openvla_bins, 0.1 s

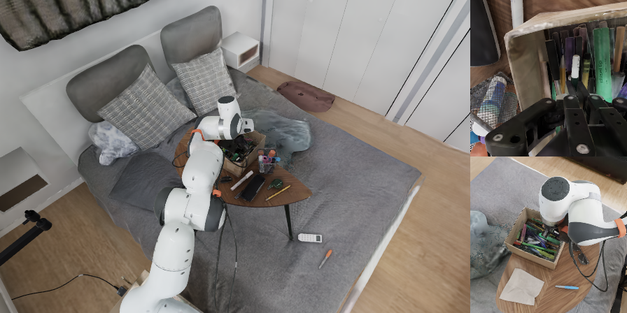R 31 -9 1335, 20 65 74, -73 -41 55, 8. Camera 1094, 0 -64 -77

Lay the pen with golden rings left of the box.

119 118 117 130 123 123 0
